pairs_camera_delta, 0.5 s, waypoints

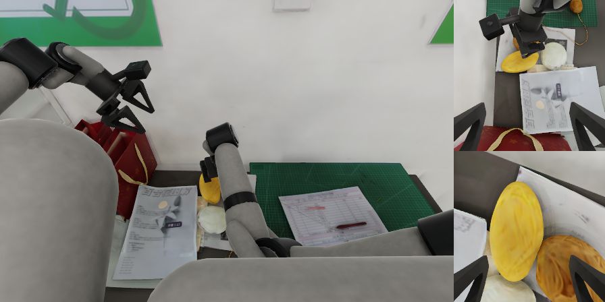R -29 81 737, -21 46 86, 93 -16 32, 76. L -200 -79 548, 59 58 56, -3 71 -70, 79. Base. Camera 685, -2 -70 -71

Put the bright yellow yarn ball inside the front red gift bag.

R: position x=+0 y=+0 z=+0 rotation rx=-0.4 ry=-0.6 rz=+0.2 grip=+1 | L: rotation rx=+0.0 ry=+0.2 rz=+0.0 grip=-1 | base forward=+0 left=+18 turn_left=+0.0
